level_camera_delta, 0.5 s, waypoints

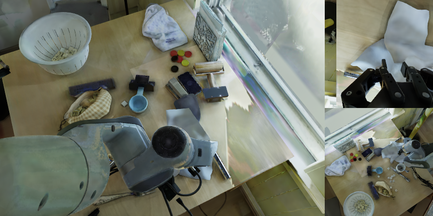R 80 822 227, 18 97 16, -66 0 75, 34. Camera 897, 1 89 45, 100 -1 0

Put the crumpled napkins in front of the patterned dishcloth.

R501503501500500500466
